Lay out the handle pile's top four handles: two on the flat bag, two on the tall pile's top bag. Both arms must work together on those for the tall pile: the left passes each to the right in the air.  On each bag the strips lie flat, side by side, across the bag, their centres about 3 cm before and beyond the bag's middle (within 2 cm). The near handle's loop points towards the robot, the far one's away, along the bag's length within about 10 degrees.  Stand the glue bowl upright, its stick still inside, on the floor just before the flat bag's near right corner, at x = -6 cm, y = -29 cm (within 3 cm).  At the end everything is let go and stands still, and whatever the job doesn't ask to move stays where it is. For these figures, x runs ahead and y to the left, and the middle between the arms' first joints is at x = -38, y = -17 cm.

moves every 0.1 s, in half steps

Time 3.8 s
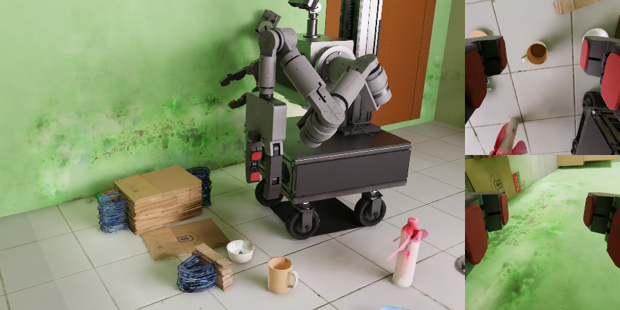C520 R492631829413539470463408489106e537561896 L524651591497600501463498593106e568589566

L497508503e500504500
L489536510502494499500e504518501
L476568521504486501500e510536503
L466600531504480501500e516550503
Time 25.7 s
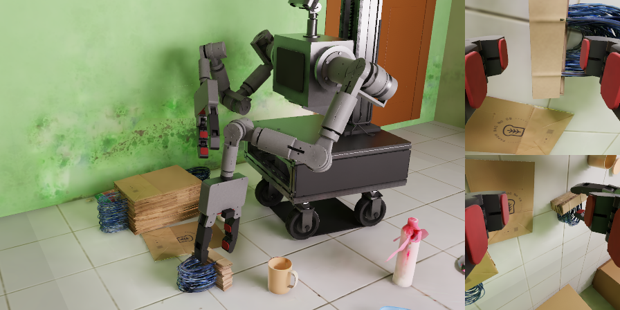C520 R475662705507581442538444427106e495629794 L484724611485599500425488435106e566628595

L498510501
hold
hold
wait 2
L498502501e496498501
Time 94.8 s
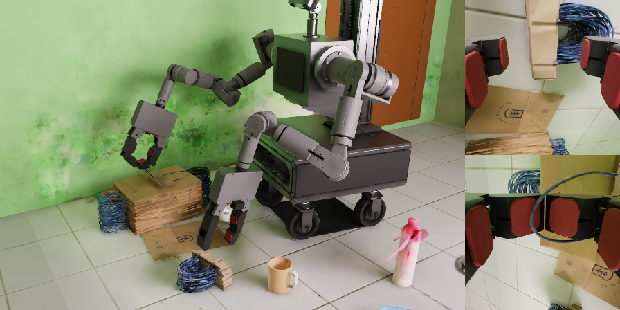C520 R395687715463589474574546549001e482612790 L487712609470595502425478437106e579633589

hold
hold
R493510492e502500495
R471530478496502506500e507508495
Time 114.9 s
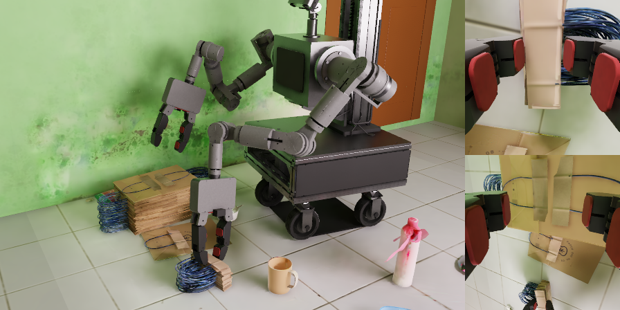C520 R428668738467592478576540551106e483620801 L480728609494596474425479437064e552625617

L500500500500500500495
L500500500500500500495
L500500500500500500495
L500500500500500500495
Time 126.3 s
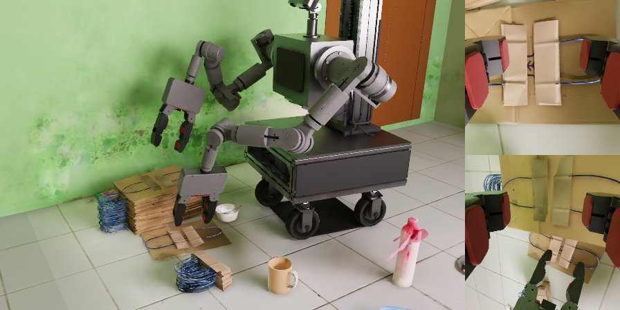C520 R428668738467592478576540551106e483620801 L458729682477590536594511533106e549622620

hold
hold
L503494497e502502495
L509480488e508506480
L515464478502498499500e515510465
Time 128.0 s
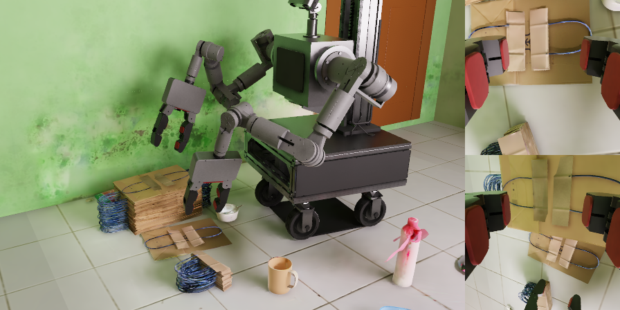C520 R428668738467592478576540551106e483620801 L471708668476590536594512533106e559626602

hold
hold
hold
hold
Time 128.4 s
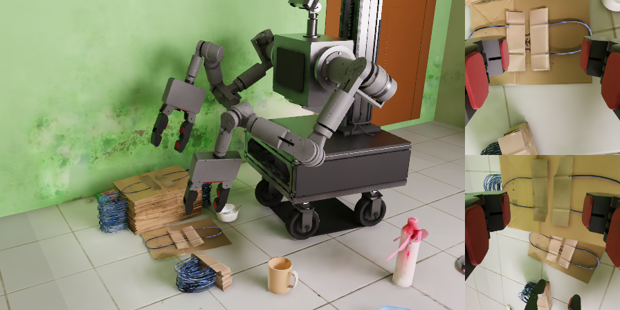C520 R428668738467592478576540551106e483620801 L471708668476590536594512533106e559626602

hold
hold
hold
hold
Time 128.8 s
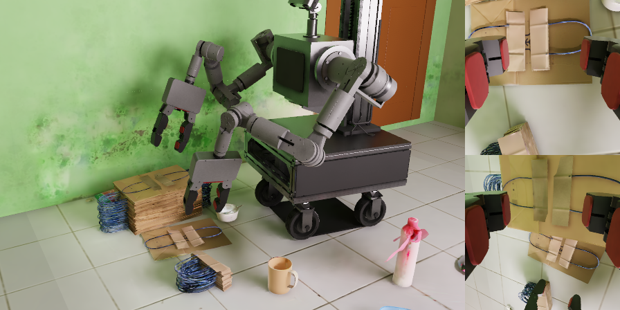C520 R428668738467592478576540551106e483620801 L471708668476590536594512533106e559626602

done
